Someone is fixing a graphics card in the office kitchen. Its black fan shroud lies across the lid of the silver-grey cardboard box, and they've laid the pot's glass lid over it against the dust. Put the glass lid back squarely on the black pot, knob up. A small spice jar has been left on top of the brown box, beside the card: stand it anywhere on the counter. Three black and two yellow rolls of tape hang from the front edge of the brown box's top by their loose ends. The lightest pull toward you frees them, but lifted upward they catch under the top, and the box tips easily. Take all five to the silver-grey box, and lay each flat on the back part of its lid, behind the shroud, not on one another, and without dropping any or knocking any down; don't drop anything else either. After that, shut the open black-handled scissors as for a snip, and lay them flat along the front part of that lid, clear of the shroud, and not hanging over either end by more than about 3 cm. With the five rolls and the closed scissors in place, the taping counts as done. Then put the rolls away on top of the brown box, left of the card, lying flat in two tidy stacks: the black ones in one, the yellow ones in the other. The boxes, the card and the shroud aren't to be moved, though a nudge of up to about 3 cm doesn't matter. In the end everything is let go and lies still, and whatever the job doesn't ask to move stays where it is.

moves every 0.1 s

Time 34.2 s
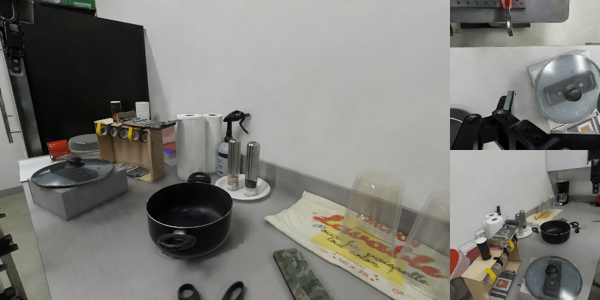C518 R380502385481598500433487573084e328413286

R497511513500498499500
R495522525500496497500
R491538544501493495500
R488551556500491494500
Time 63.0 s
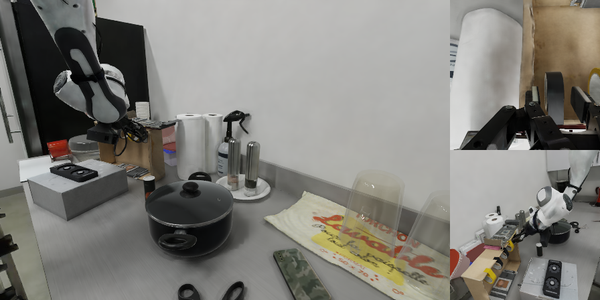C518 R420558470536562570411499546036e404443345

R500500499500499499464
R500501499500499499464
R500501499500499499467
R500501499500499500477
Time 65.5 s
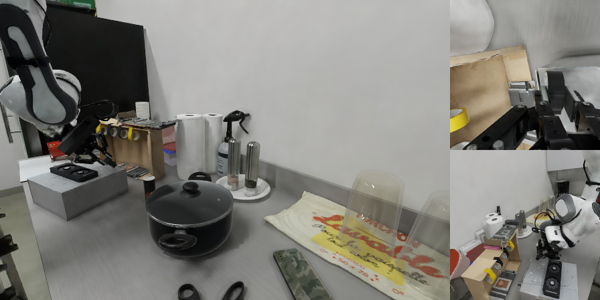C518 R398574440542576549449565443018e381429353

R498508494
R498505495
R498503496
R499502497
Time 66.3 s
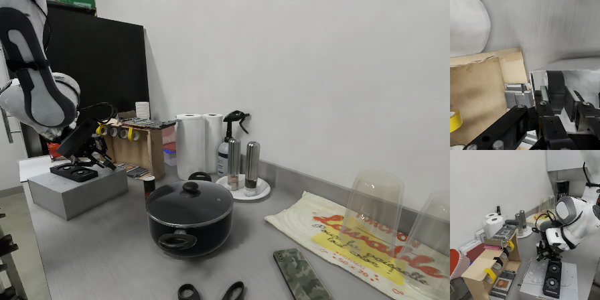C518 R397576439542577548450564442018e382430354

hold
hold
hold
R500499500500500500515
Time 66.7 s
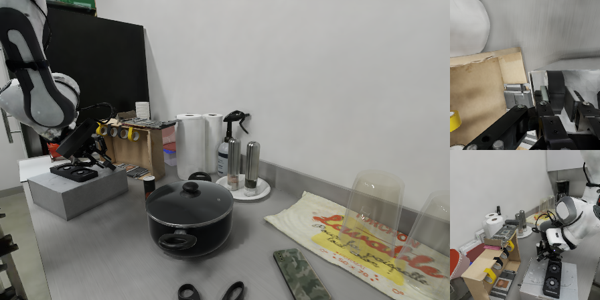C518 R397576439542577548450564442018e381430354

R500499500500500500515
R500499500500500500515
R500499500500500500507
R498495497
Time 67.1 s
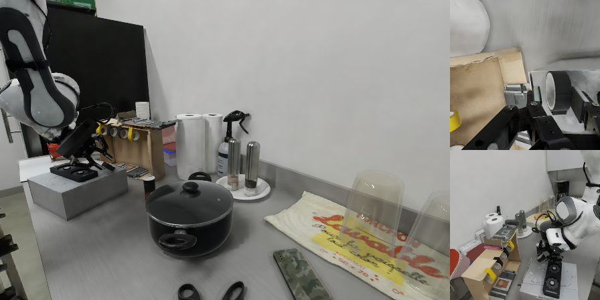C518 R397576439542577548450564442033e381430354

R496491495
R494487492500500500507
R492484491500500500508
R491475493504505505507
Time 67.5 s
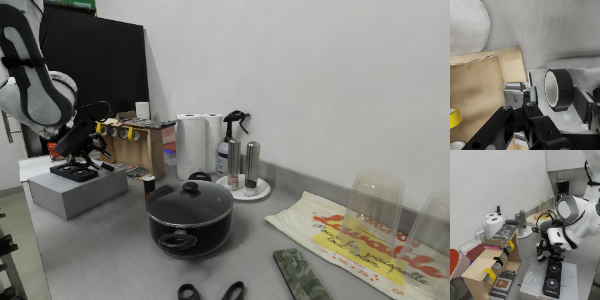C518 R396575437542576549450564442040e380428352

R490467496507509509500
R496462511516520520500
R503460524522529529500
R510461534527534535506
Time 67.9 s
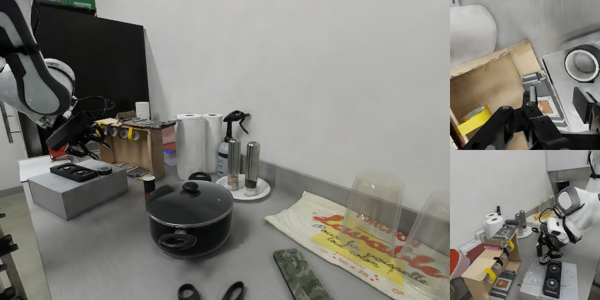C518 R395565441539575552430562464041e379424347

R513463543529536538506
R514466548531537540508
R512469550532536541500
R512475553532535540505
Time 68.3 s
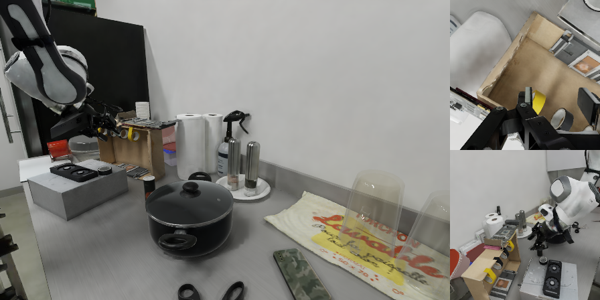C518 R399553453535570561407535513050e384424343

R512480555531533539500
R514495551525523528500
R515508546519514518500
R513516537512507510500
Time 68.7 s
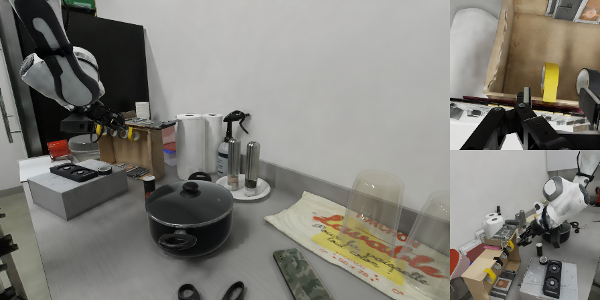C518 R402550464534564569408508539052e392429343

R511519530507503507500
R510516526505501505500e529533509
R509513525504500504500e524530509
R509512524503500503500
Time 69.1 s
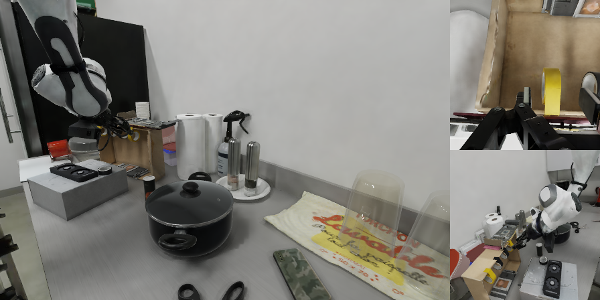C518 R404555470534563570409502542052e399437347

R510512523
R508509518
R506506514
R504504511
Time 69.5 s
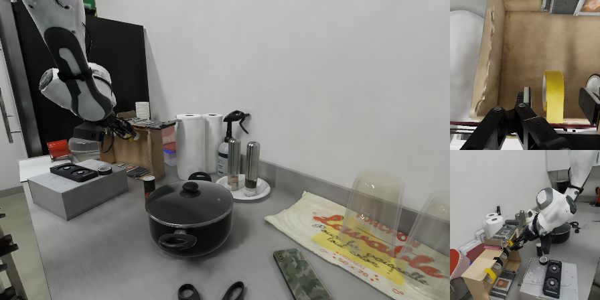C518 R406557474533563571409500542052e401441348

R504502509
R504501508
R504501507
R503502505
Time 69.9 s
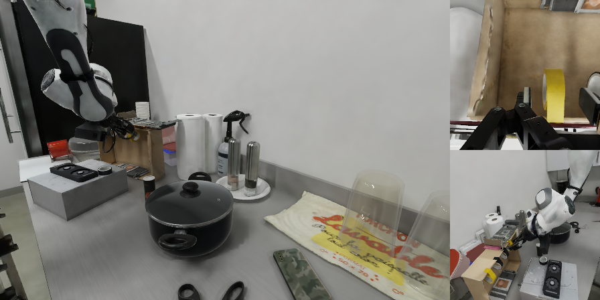C518 R406557475533562571409500542052e402442348

R502503503
R500503502
hold
hold
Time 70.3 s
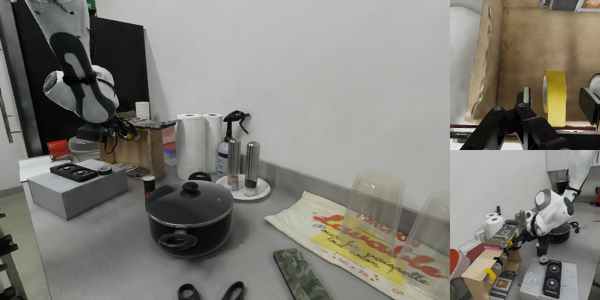C518 R407558476533562572409500542052e403444349

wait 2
R500499499
R500499498
R500499498
R500498499
R500498499
R500498499
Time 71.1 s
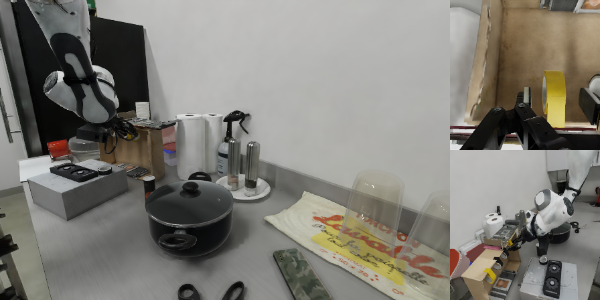C518 R407558476532562572409499541052e403444349

R500498499
R500498499
R501498499
R501498499
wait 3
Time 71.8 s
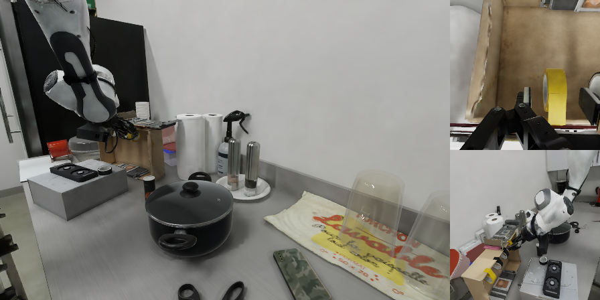C518 R407558476532562572409500541052e402443349

hold
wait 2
R499501499500500500460
R499501499500500500460
R499501499500500500460
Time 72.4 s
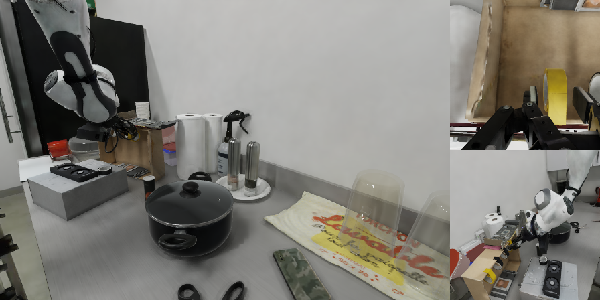C518 R407558476532562572409500541035e402443349

R499501499500500500460
R499501499500500500470
R499501499500500500480
R494500488499500500480
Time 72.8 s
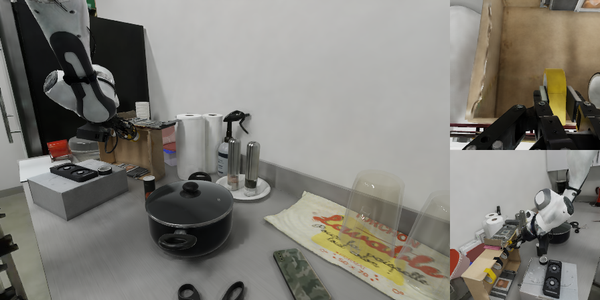C518 R407558476532562572409500541020e402443349

R489499476497500501480
R483499461492498498490
R480498450487496496490
R482503452477489485490e466463494
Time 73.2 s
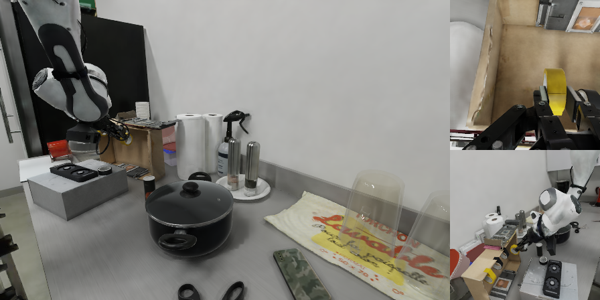C518 R401560467530567568407504537020e398438348

R484506458470482475490e457466505
R485510468465476468490
R483511475464473466490
R483512478464472466490
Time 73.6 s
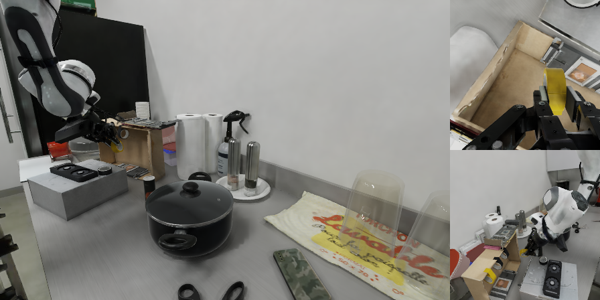C518 R397564458536577553407535512020e389432350

R486515478463473465490
R490518478467476469490
R492520479471480474490
R496521483478486482490
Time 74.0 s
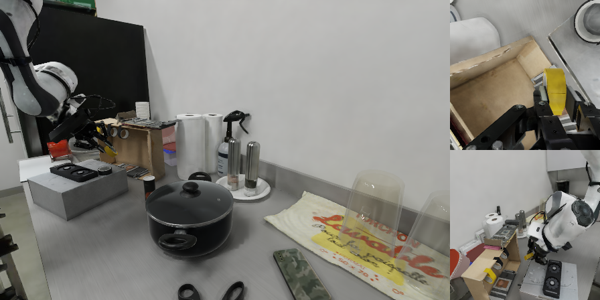C518 R392567453551577539427562472020e379430356

R499523487484491488490
R501525491489495493490
R500528493492498497490
R499524496494499498490
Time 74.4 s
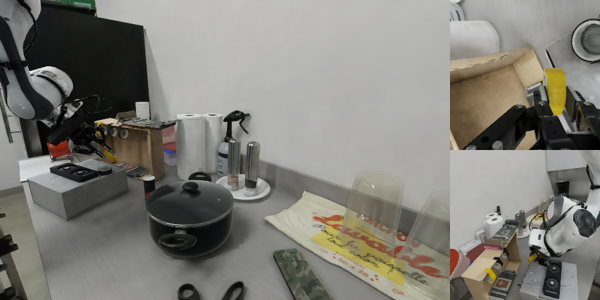C518 R392571450555576536433565464020e378431358

R498519499496499499490
R498514502497499499490
R499511504497499499490
R499510504497499499490
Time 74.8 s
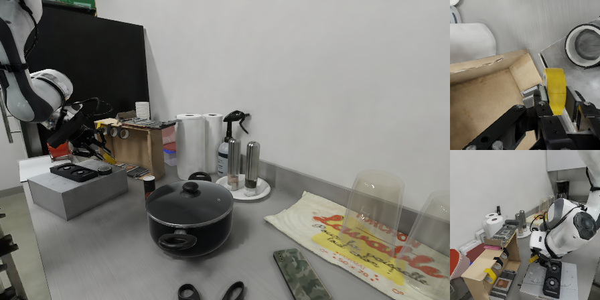C518 R392573449555576534434565463020e378432359

R499510504497499499490
R498510504
R498508503
R498505502
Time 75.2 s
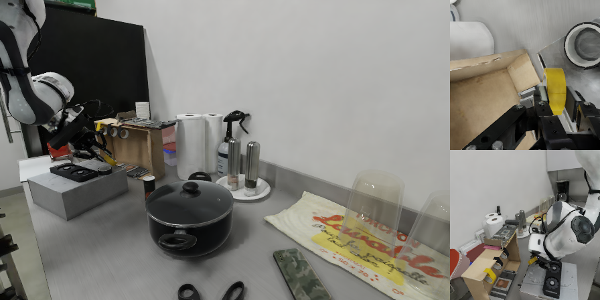C518 R392575450555576533435565461020e379434361

R498501501
hold
R499498499
R500498498
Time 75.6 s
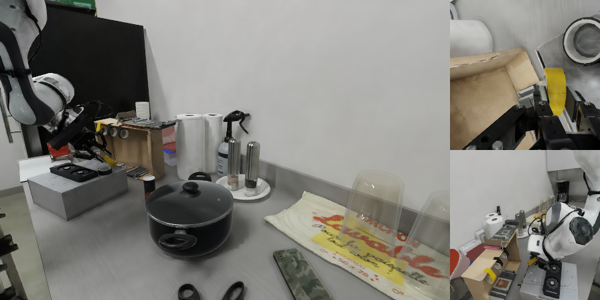C518 R392576451555577533435564460020e379435361

R501498498
R501498498
R501498498
R501498498
R501498498
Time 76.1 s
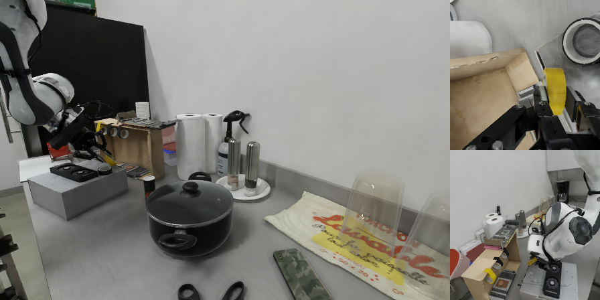C518 R392576450555577533434564461020e379435361

R501498498
R500498498
R500499498
R500499498
R500499498
R500499498
R500499498
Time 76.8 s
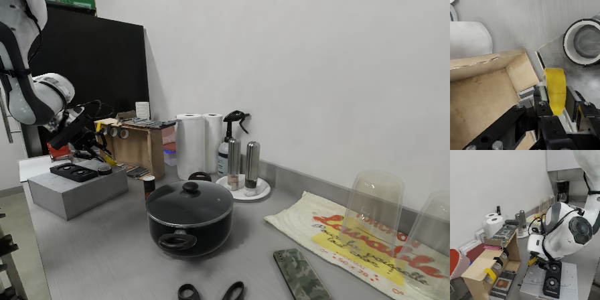C518 R392576450555577533434564461020e380435361

R500499498500499500515
R500499499500499500515
R500499499500500500515
R499500500501500500508
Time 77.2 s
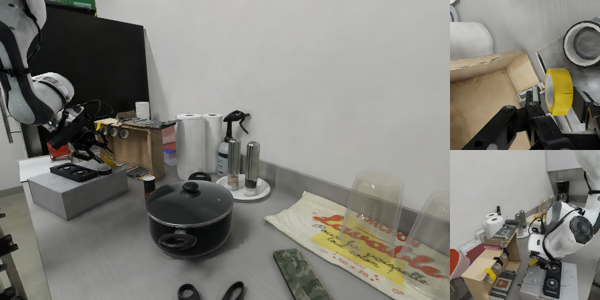C518 R392575450555577533434564460035e379434360

R497497499
R494493497
R492490497501500500505
R490487496501500500505
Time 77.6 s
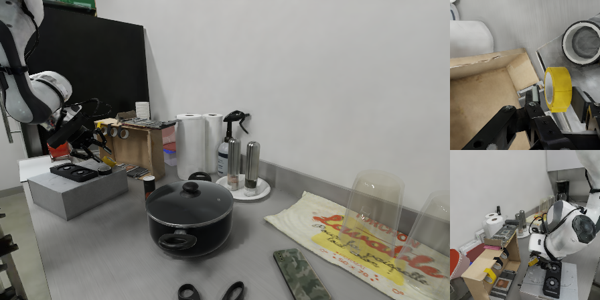C518 R391574449555576533435564460036e379433360

R488481496503503503505
R486476497506506506500
R489470510517514515500
R492466522527521523500
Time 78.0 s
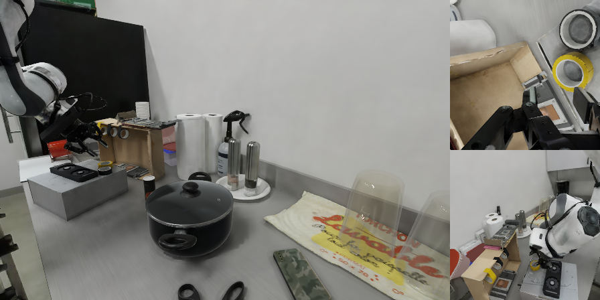C518 R387568450554577535431564466041e376429357

R497465531534527529506
R500466537538529532506
R501468542539529533508
R500469545540529534500
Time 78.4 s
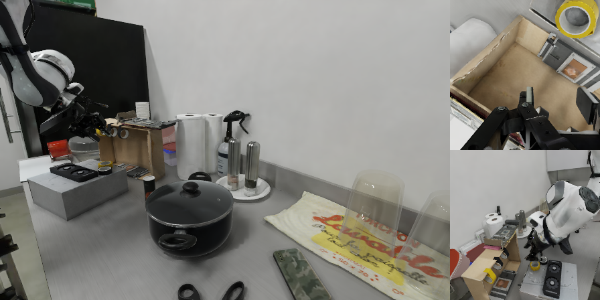C518 R387556459543575551410541515049e379426351

R501474549539527533506
R502480552538526531500
R504497548528517523500
R508511544519510514500
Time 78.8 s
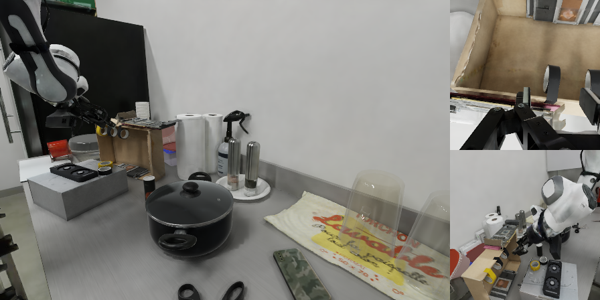C518 R389549469538565566410508544053e383428350

R509520537511505508500
R508522533507503505500
R508521530505502504500
R508518529504501503500
